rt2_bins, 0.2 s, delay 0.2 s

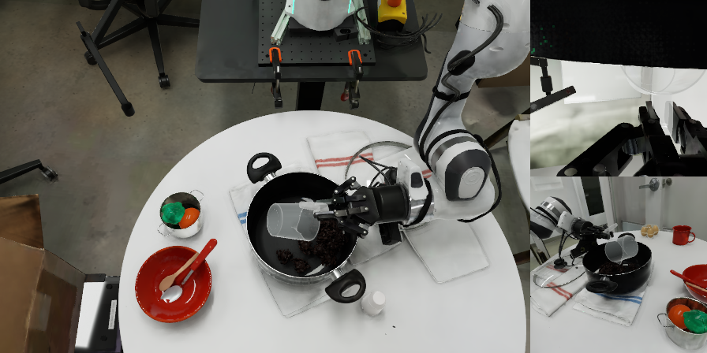R 580 -49 174, 8 -100 0, 100 8 0, 13. Camera 894 -162 947, -45 1 -89, 2 100 0

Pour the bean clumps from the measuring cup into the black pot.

0 129 116 137 168 131 128 254
